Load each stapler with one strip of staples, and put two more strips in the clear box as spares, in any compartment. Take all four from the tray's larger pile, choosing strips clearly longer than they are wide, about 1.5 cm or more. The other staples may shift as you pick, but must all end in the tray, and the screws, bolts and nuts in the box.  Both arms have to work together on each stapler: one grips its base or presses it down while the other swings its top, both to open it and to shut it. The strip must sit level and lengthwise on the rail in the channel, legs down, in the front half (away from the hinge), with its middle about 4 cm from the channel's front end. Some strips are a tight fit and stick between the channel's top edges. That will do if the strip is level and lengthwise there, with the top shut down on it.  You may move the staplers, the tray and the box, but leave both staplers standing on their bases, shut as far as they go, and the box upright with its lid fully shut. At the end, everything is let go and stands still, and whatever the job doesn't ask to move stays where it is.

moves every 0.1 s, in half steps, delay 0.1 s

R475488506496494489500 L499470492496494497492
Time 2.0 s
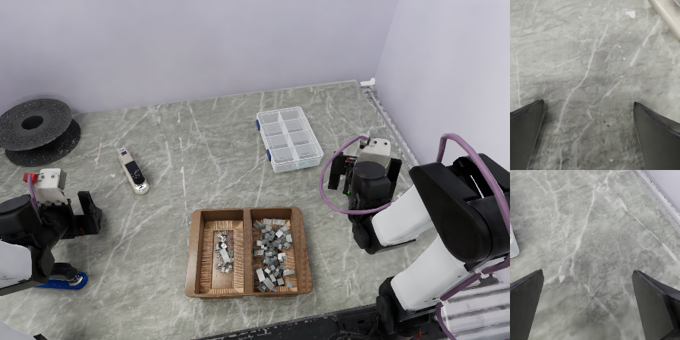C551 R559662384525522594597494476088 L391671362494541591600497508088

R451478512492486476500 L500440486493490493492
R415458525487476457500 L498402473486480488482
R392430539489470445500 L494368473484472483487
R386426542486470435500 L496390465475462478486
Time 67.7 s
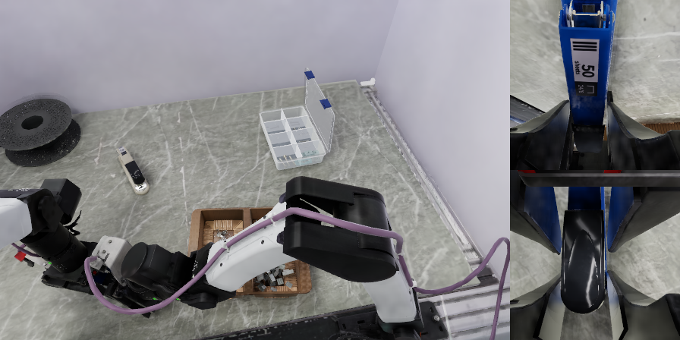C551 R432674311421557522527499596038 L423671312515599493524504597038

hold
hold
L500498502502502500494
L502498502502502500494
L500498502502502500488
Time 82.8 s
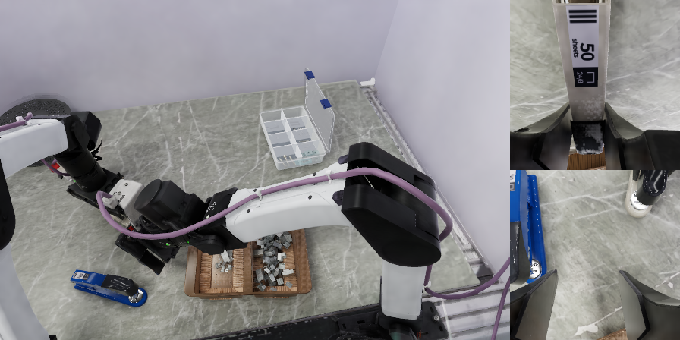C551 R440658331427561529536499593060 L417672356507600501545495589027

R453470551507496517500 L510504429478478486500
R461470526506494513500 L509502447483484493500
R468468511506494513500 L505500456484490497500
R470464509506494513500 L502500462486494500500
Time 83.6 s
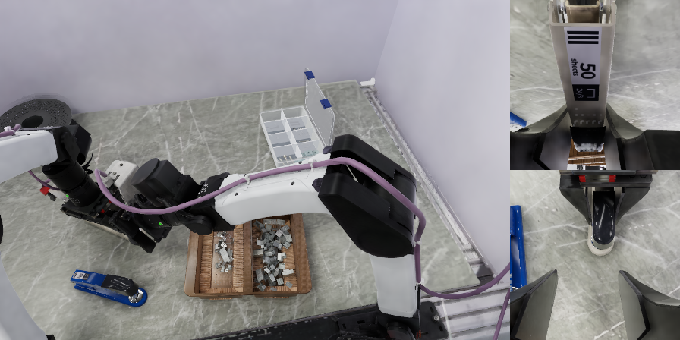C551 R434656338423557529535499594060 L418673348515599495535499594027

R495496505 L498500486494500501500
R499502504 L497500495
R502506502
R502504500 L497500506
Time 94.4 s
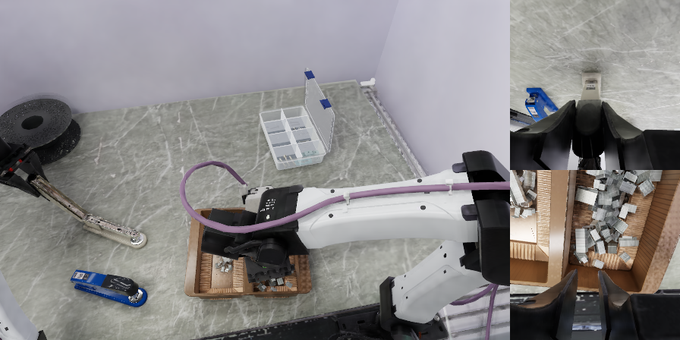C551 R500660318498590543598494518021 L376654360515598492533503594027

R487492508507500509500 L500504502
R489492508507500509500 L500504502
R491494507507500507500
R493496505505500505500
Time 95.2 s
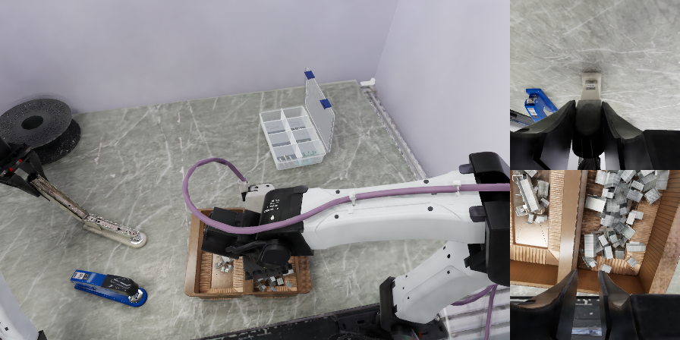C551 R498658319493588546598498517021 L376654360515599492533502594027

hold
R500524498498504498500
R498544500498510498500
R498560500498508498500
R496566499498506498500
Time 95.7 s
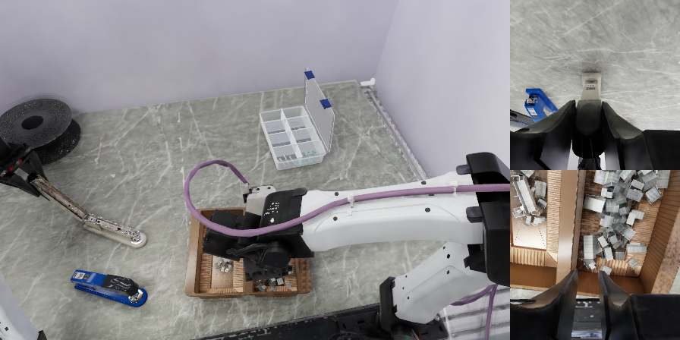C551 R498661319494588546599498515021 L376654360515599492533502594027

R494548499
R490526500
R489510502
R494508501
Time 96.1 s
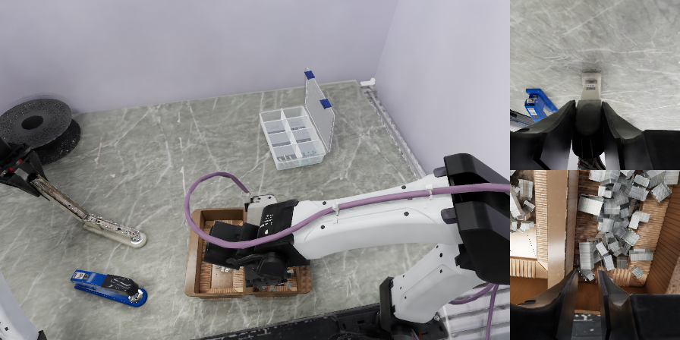C551 R498667319495589546599498514021 L376655360515599492533502594027

R498508500
R500508500
R502508500
R500506500
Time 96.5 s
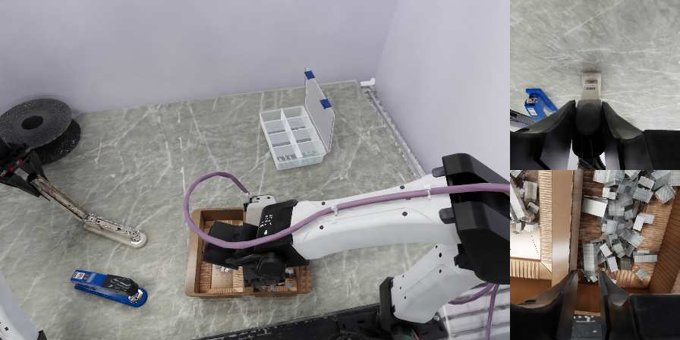C551 R497667319495589546599498514021 L376655360515599492533502594027

hold
hold
hold
hold
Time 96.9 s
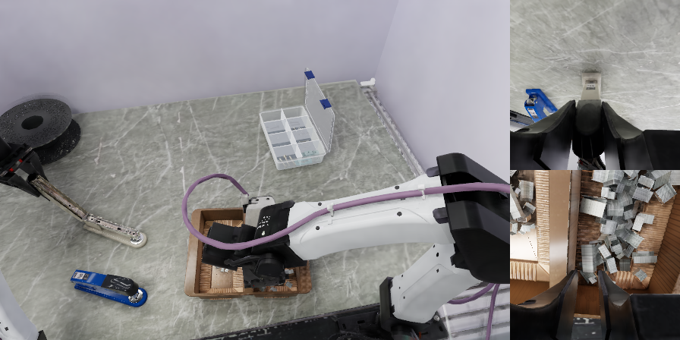C551 R498668319496589546599497514021 L376655360515599492533503594027

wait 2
R498500500
R498502500
R498508500
R498514500
R500518500
R500522500
R504518501
R502514500
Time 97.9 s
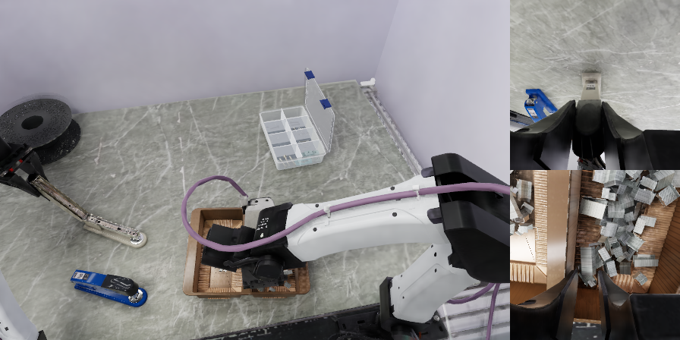C551 R497670319496589546599498514021 L376655360515599492533503594027

R502508500
R504508499
R504508499500500500495
R506508499500500500495
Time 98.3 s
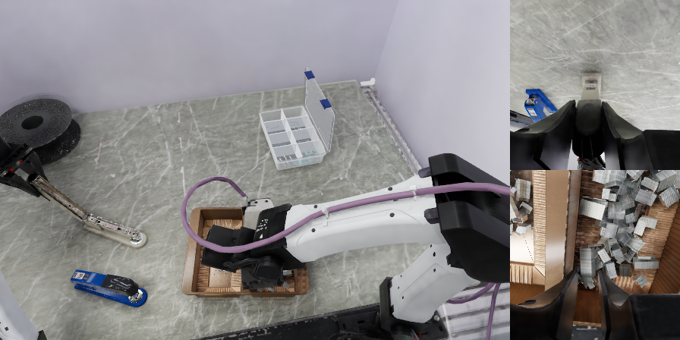C551 R497670319495589546599498514020 L376655360515599492533503594027

R506506499500500500492
R508506499500500498493
R508504499500500498495
R508504499500500498495
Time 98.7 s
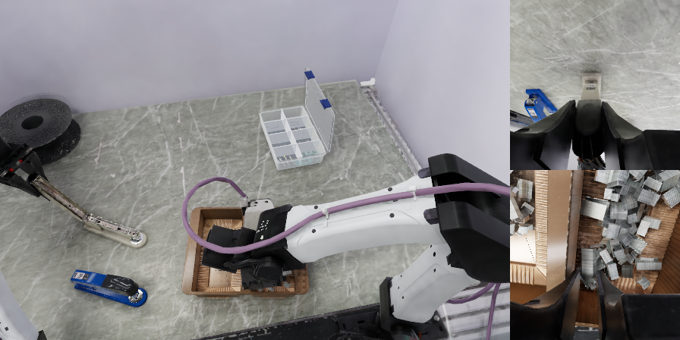C551 R496671319494588546599499514017 L376655360515599492533503594027

R508498501501500496506
R508490501
R508470501
R508450501
R506428499
R502408500
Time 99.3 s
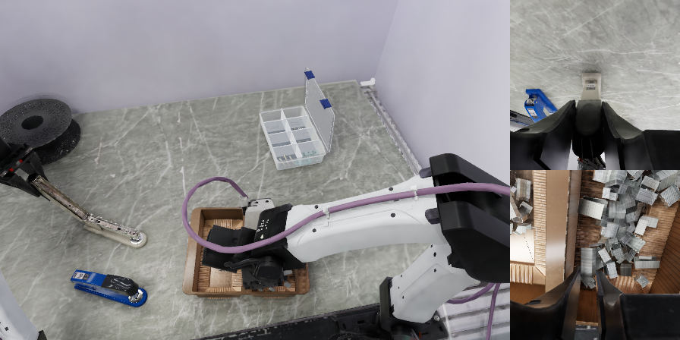C551 R497670319496589546599497514015 L376655360515599492533503594027

R498420500501500504506
R502442500
R506466499
R504474501
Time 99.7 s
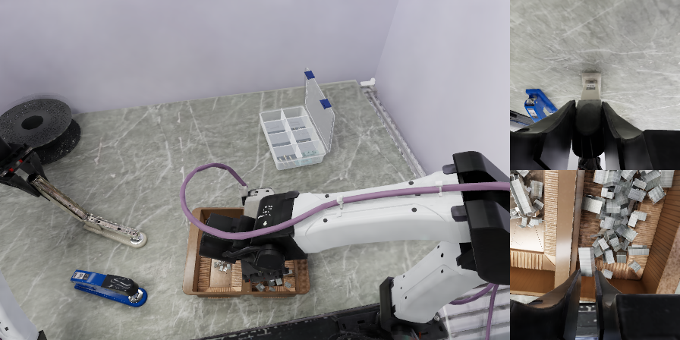C551 R497662319496589546599498514014 L376655360515599492533503594027

R498474502
R496474501
R494474501
R494480501
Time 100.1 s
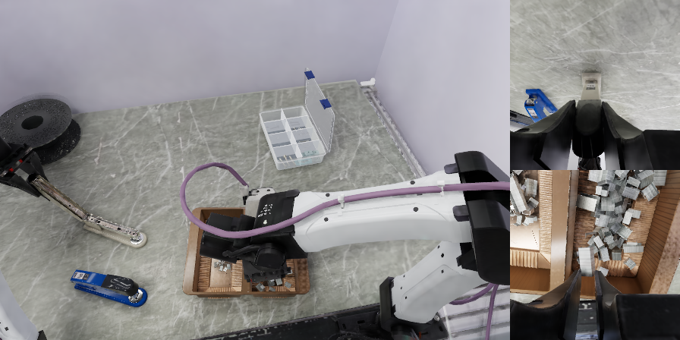C551 R498661319497589546599496514014 L376655360515599492533503594027

R496488501
hold
hold
hold
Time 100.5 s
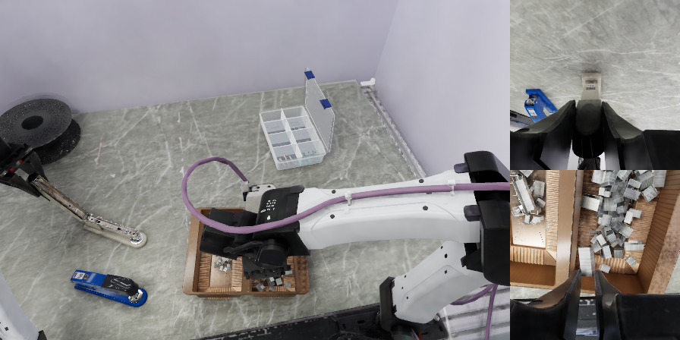C551 R498659319495589546599498514014 L376655360515599492533503594027

hold
R496482501
R493460503502498500500
R454460523507480505500
R422470544515462508500
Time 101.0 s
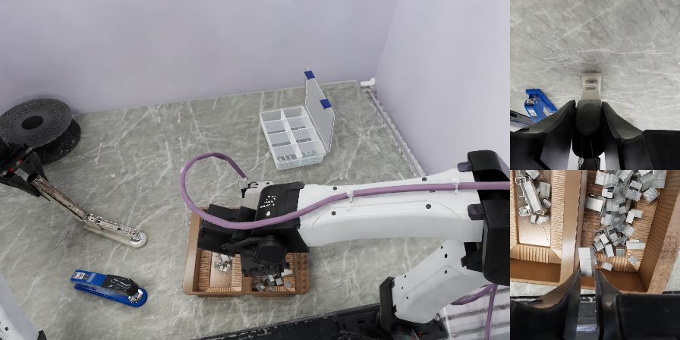C551 R496655320494588547599500514014 L376655360515599492533503594027

R391492561520442511500
R362508575524432514500
R342510584527426519500
R329504582527420523500
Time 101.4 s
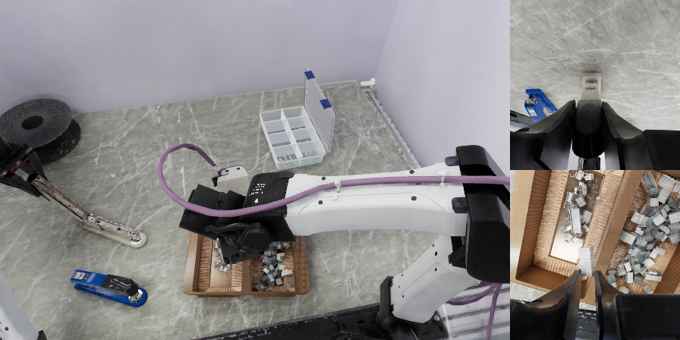C551 R484653327480584551594501535014 L376655360515599492533503594027

R319496580528416529500
R315492577527412531500
R316496575527414531500
R316500573527416533500
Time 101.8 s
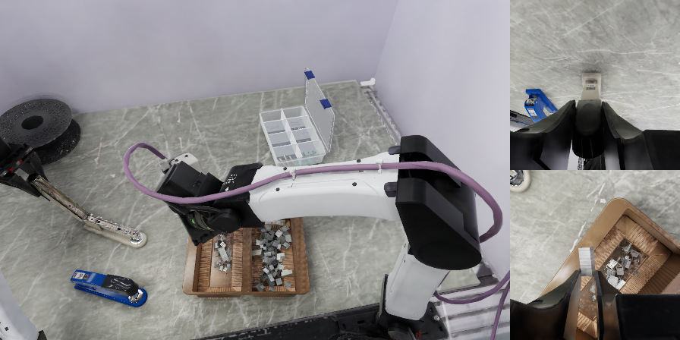C551 R462655338458577548577502564014 L376655360515599492533503594027

R318514570525420530500
R325528569525426530500
R340542559522436528500
R360552552520444528500
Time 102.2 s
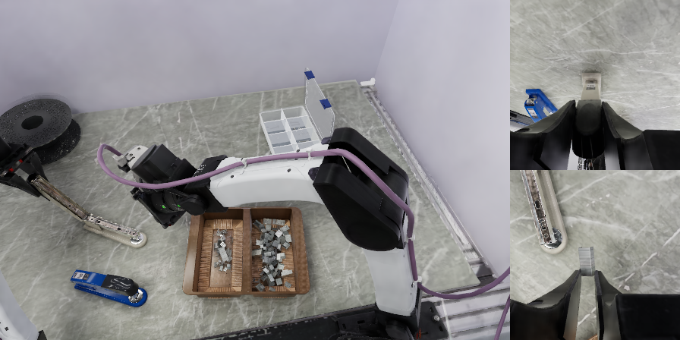C551 R440661349438569538553501585014 L376655360515599492533503594027

R402552531515458523500
R435548516511470520500
R461532506507480519500
R469520505507484519500
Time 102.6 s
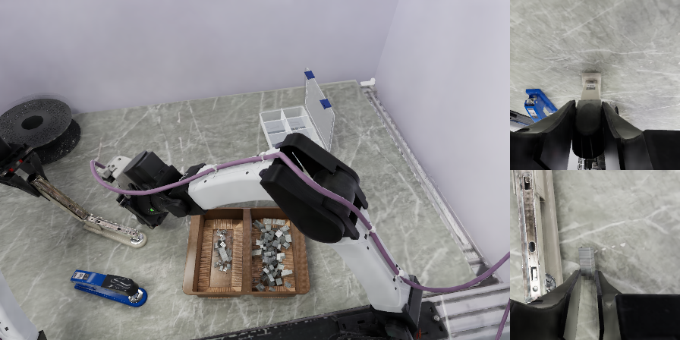C551 R428672354430565531539498592014 L376655360515599492533503594027

R475516504504488515500
R486520502502488511500
R490524498501490508514
R492520499501490508514
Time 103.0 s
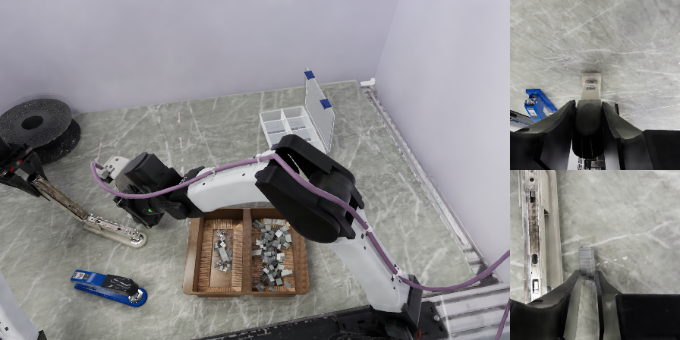C551 R426672355427561531538498592016 L376655360515599492533503594027

R492518499501490508511
R494520499499490506500
R496518499499492504500
R496512501499494504500
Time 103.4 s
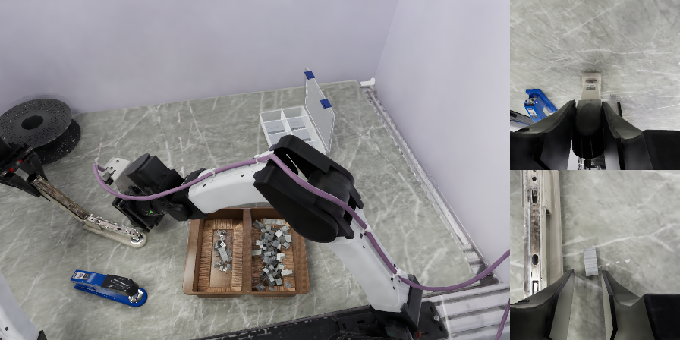C551 R426674354426560529536499593028 L376655360515599492533503594027

R496500499
R496492499
R498486500
R493488503
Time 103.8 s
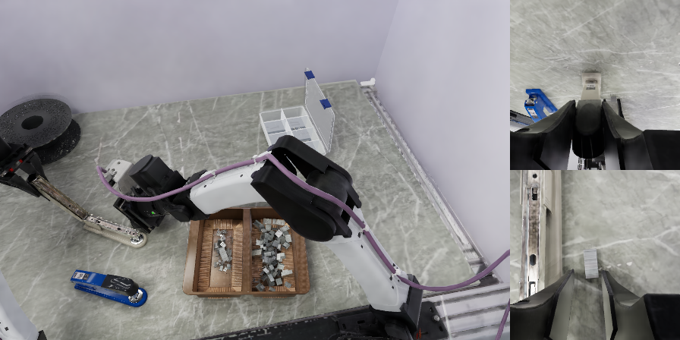C551 R425674354424559527534500594028 L376655360515598492533503594027

R489488506
R484488512
R479488515
R484488512
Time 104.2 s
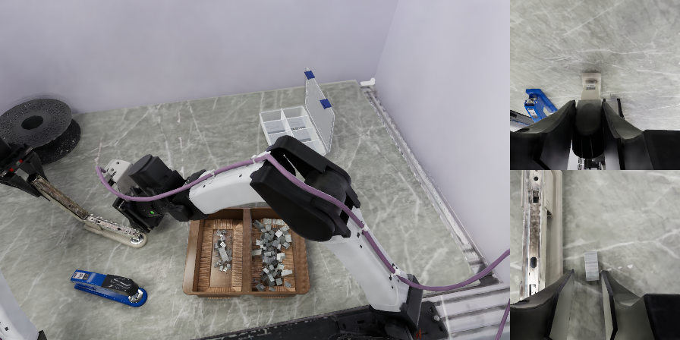C551 R424674355424559527533500594028 L376655360515598492533503594027

R492488509
R497488504
R497488504
R497488504
R497488504
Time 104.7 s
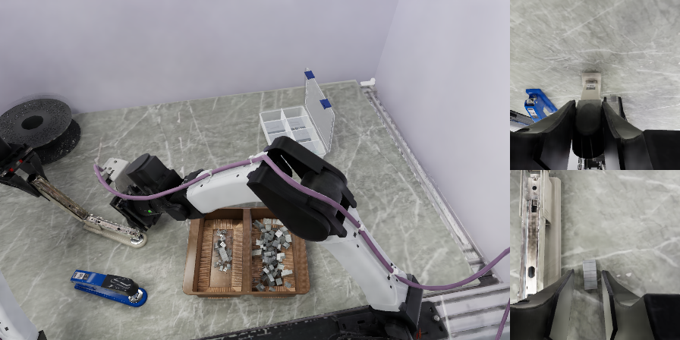C551 R423674355423558527533500594028 L376655360515598492533503594027

R497490504
R499494504
hold
hold
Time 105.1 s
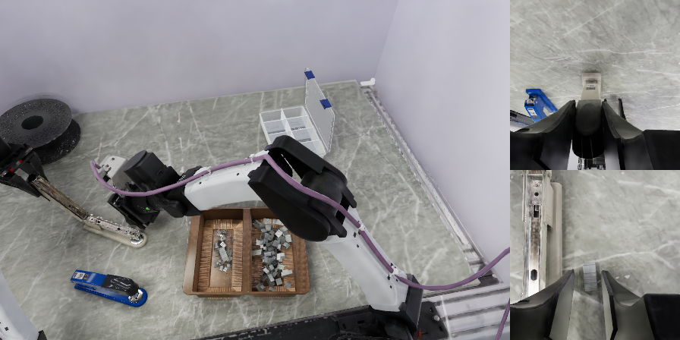C551 R422673356424559527533500594028 L376655360515598492533503594027

hold
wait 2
R502498500502494502500
R506500499502484500500
R506500499502484500500
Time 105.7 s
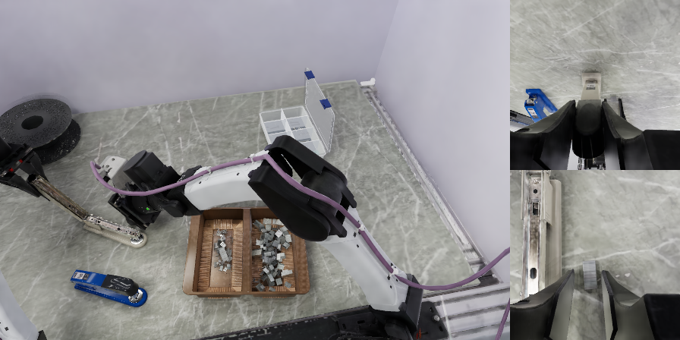C551 R423673356424560527533500594028 L376655360515598492533503594027

R505500497502486500500
R502500490500490500500
R500500486500492502500
R500500486500494502500
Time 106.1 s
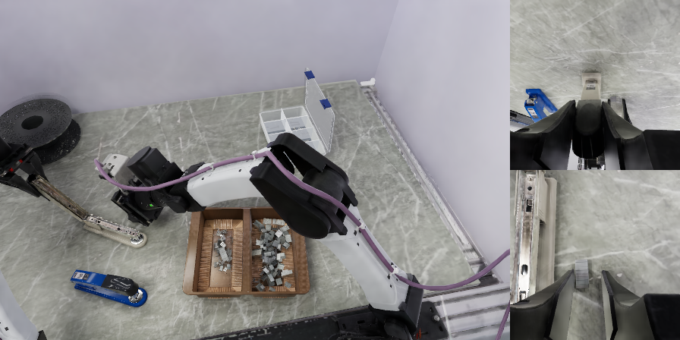C551 R423673357423559525530499595028 L376655360515598492533503594027

R500500488500494500500
R502502490
R502500490
R501502492
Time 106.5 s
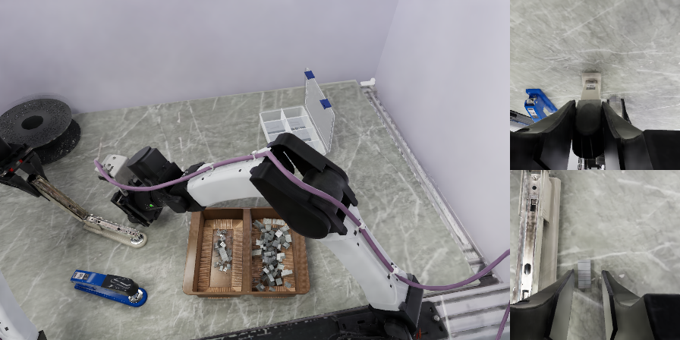C551 R423673357423559523528499596028 L376655360515598492533503594027

R501500494
R500496498
R498492500
R498492502
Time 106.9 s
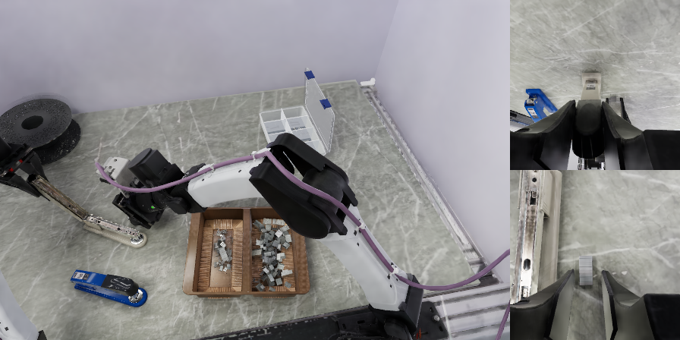C551 R424674356423560522527499596028 L376655360515598492533503594027

R498490502
R498492502
R498492502
R498488502
R498486502
R498486502
R498486502
R498486502
R498486502
R498486502
R498486502
R498486502
R498488502
R500490502
R500496502
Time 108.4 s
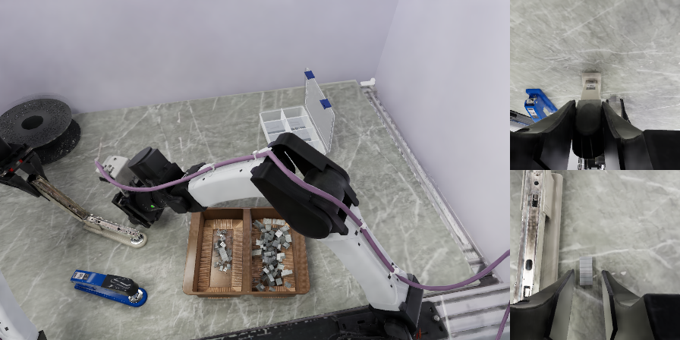C551 R424673356423559523527499596028 L376655360515598492533503594027

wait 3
R500506500
R500508500
R500508500
R500508500
R500508500
R500508500
R500508500
R500508500
R500508500
R500508500
R500508500
R500508500
R500508500
R500508500
R500508500
R500506500
R500506500
R500508500
R500510498
R500510498
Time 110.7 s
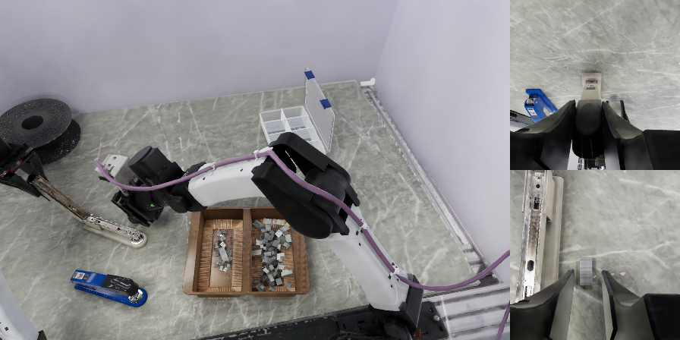C551 R424672356422559523527499596028 L376655360515598492533503594027

R500510498
R503512496
R503512496
R503512496
R503512496
R503510496
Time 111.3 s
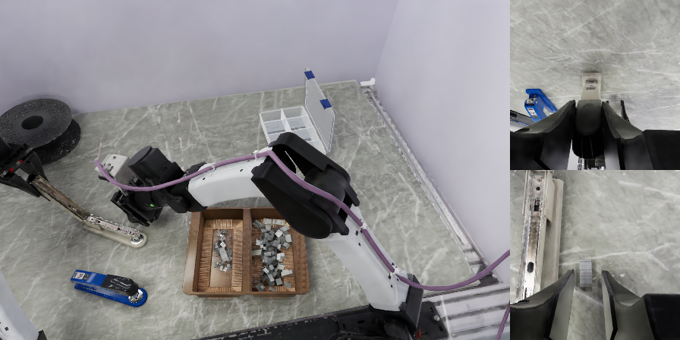C551 R423673356422558523527499596028 L376655360515598492533503594027

R503508496
R502504498
hold
hold
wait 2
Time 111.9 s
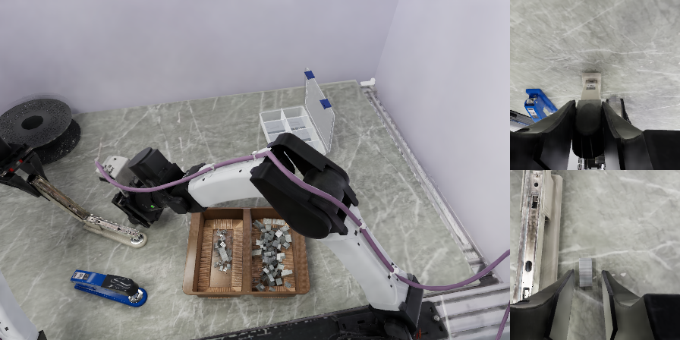C551 R424674356423559523527499596028 L376655360515598492533503594027

hold
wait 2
R500500500500500500495
R500500500500500500495
R500498500500500500490
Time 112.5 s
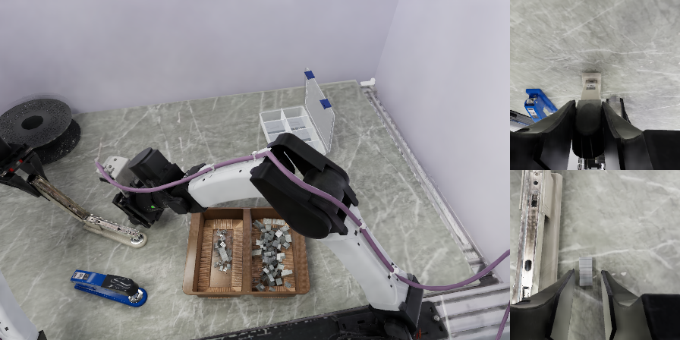C551 R424674356423559523527499596025 L376655360515598492533503594027

R500500500500500500490
R500498500500500500490
R500498500500500500493
R500500500500500500494
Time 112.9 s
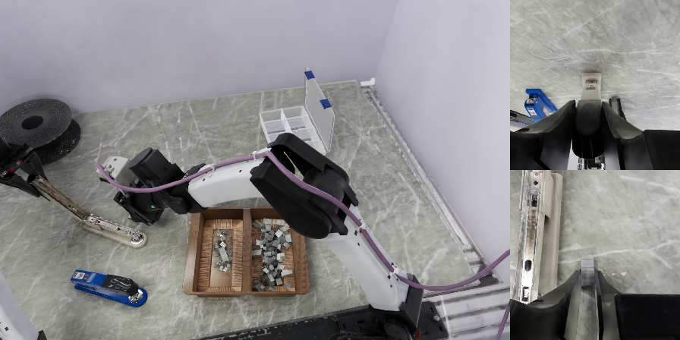C551 R424674356423559523527499596013 L376655360515598492533503594027

R500500500500500500495
R500500500500500500495
R500500500500500500505
hold
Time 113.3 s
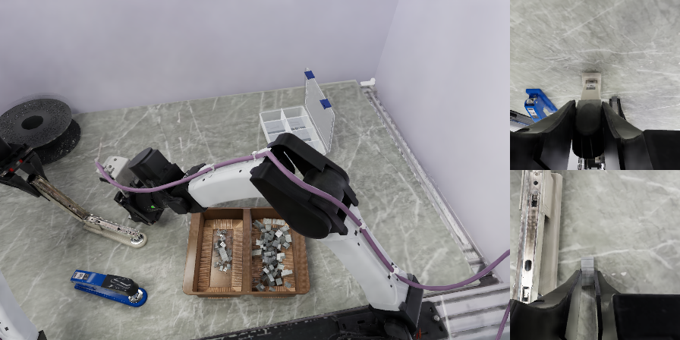C551 R424674356423559523527499596013 L376655360515598492533503594027

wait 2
R500474500
R500450500
R498430498496504501500
R498410498492508501500
R495402491478522500500
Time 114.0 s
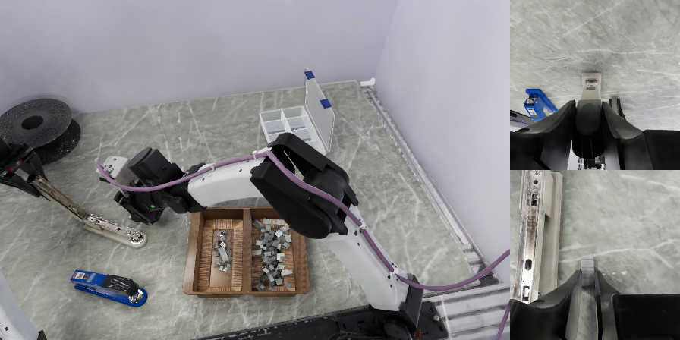C551 R424674356424561522528500596013 L376655360515598492533503594027

R490396488467536503500
R486394484459548503500
R491404480451556502500
R495416479447560500500
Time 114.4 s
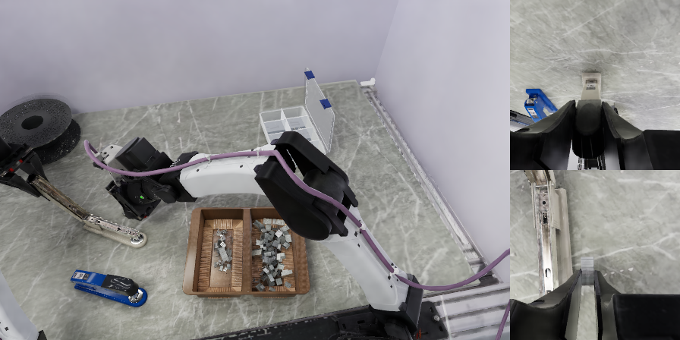C551 R422667354428565524541513590013 L376655360515598492533503594027

R501428480444562497500
R504448478446558493500
R506474475449552492500
R507510471460540487500
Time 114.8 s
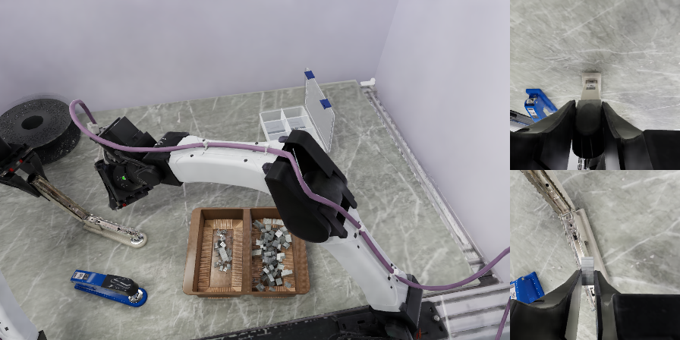C551 R419654353432568526562534571013 L376655360515598492533503594027

R509536467468530487500
R505544466480520489500
R499536469489512492500
R499522480495508495500
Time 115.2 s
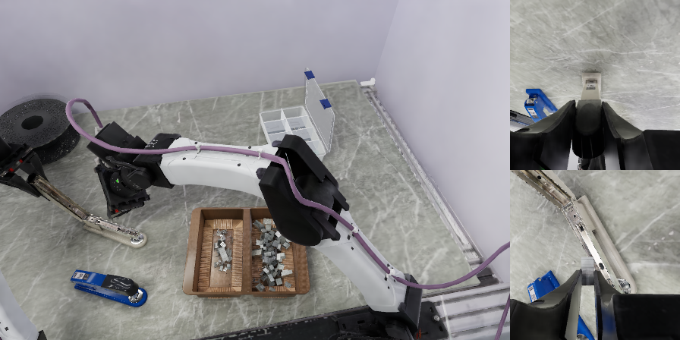C551 R418658348438575524571541557013 L376655360515598492533503594027

R502518490497506495500
R504514501499506496500
R505512505499506496500
R505510505
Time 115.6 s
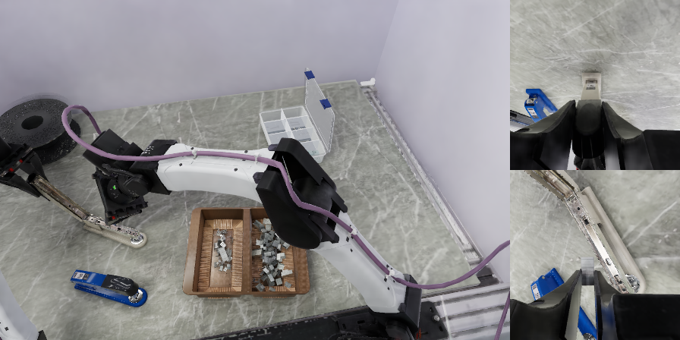C551 R418659346439575524572542555013 L376655360515598492533503594027

R505508505
R505506505
R504504503
R504500503
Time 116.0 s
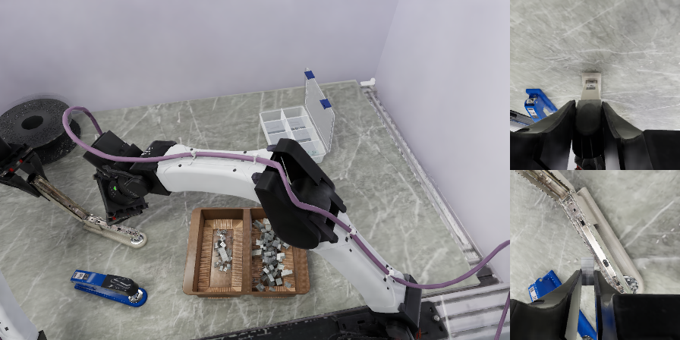C551 R418660346440576524574541554013 L376655360515598492533503594027

hold
R502496500
R500496500
R500494502
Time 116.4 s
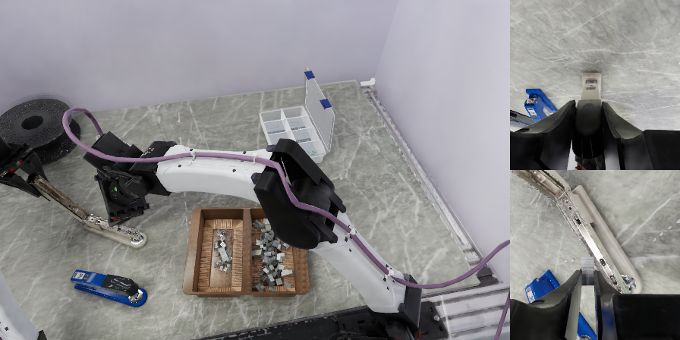C551 R419661346441577524574540554013 L376655360515598492533503594027

R498494502
R498492502
R498492502
R498502502502500502490
R498512502
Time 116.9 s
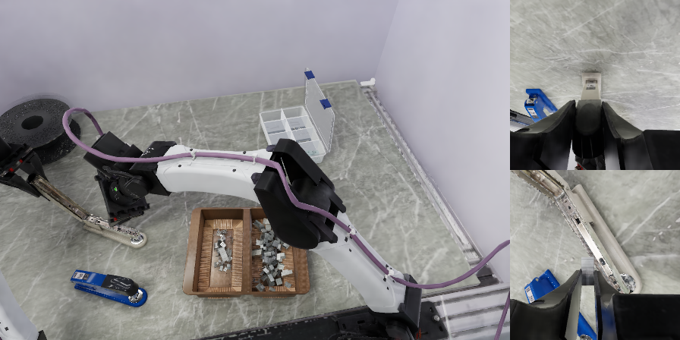C551 R419661346441577524574540553013 L376655360515598492533503594027

R498522502
R500530502
R500530500
R502528500
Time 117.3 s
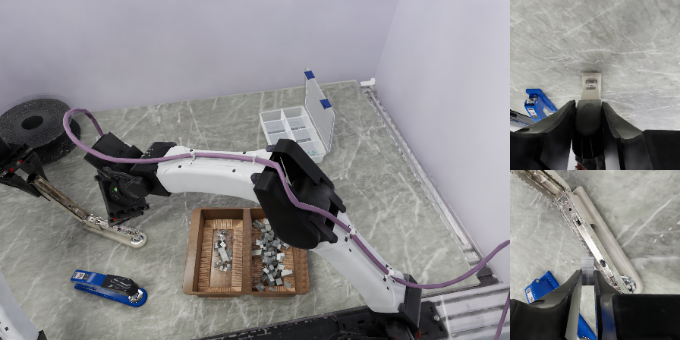C551 R418662346441577525574540554012 L376655360515598492533503594027

R500518500
R500516502
R502518500
R502518500
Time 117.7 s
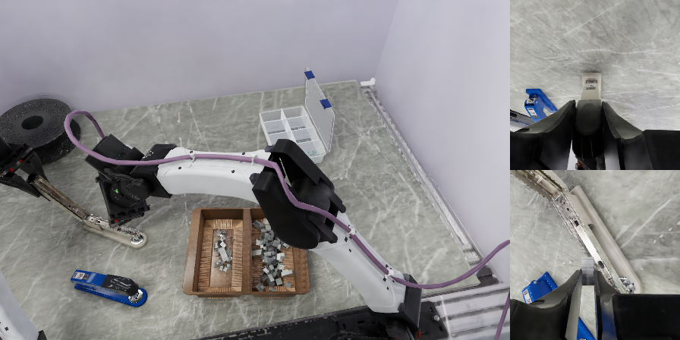C551 R418663346440576525574540554012 L376655360515598492533503594027

R502516500
R500506500
R498500502
hold
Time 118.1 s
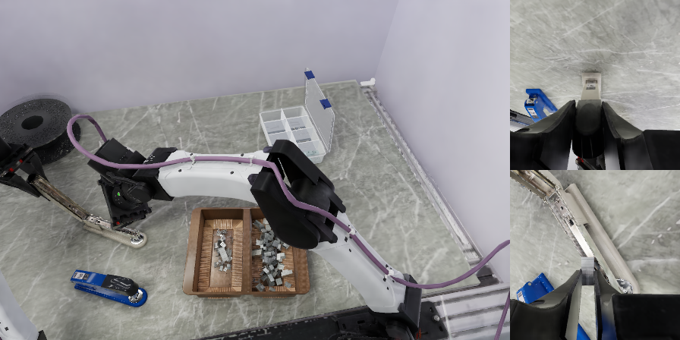C551 R419665346441576525574540554012 L376655360515598492533503594027

hold
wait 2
R502504500505492497490
R502504500511486496490
R504506501520476491490
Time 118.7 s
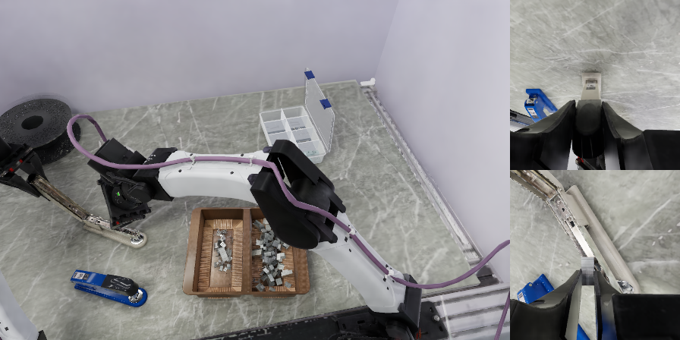C551 R418665346440576525574540554012 L376655360515598492533503594027

R504506501524468490490
R504504501528464488490
R504504501531462487490
R504504503531462487490
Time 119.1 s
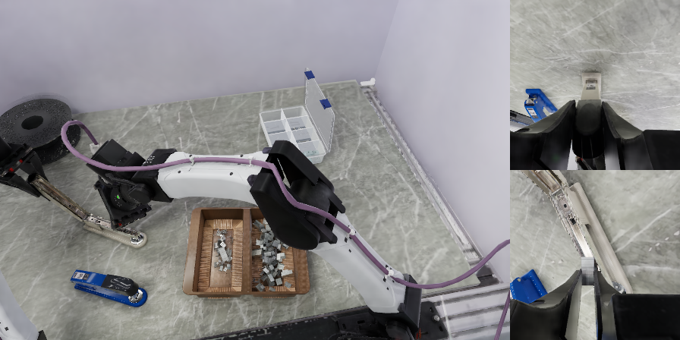C551 R419665346439576525567532566013 L376655360515598492533503594027

R504504503531462487490
R502502502529464486490
R502504502529464486490
R502504502527466486490
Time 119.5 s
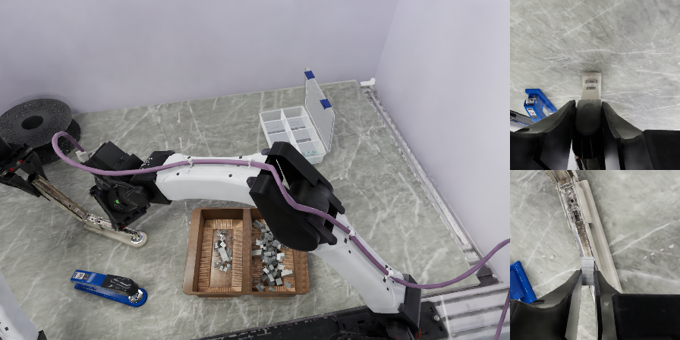C551 R419665346438575525557521580013 L376655360515598492532503595027

R504504501527468486490
R504504499525470486490
R504506499524472488490
R504506499521478493490
